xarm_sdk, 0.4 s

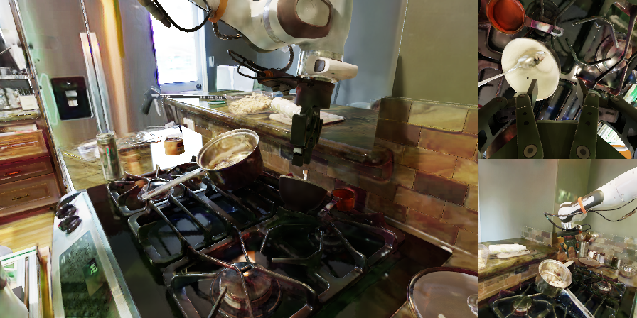R 602 -153 169, -24 -8 -97, -88 -40 25, 54. Camera 176 -536 387, 53 77 -35, 82 -57 -2
arm.set_servo_cartesian([602.2, -152.7, 169.3, 165.3, 1.9, -65.8])
arm.set_gripper_position(515)

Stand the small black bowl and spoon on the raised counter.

arm.set_servo_cartesian([594.2, -155.2, 145.3, 165.1, 1.8, -65.7])
arm.set_gripper_position(514)
